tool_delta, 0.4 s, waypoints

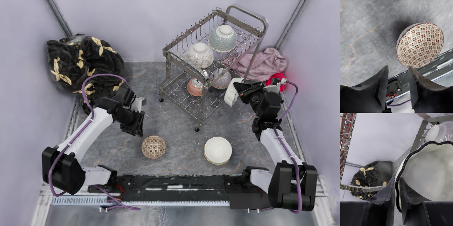R 274 709 545, -21 5 98, 48 88 5, 6. L -169 821 370, 33 93 14, 90 -27 -33, 31. Camera 954, -3 87 50, 100 3 0

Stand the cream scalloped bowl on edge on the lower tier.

R571541568489522532494 L500500500500500500501
